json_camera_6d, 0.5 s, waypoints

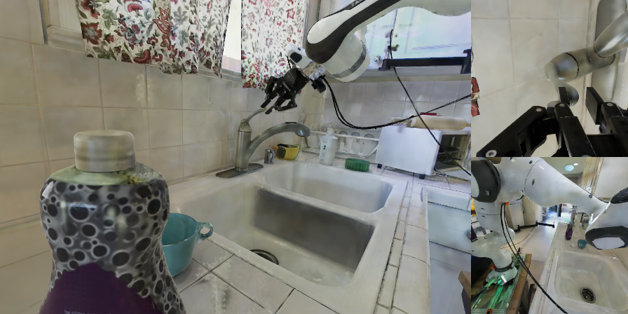R 109 -169 795, -60 55 58, 50 82 -27, 25. Camera 249, 6 -98 -21
{"arm": {"position": [0.109, -0.169, 0.795], "rotation": [0.624, -0.131, 0.770, 0.501, 0.824, -0.266], "gripper": 0.025}}

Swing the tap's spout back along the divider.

{"arm": {"position": [0.172, -0.189, 0.825], "rotation": [0.494, -0.175, 0.852, 0.657, 0.716, -0.234], "gripper": 0.024}}
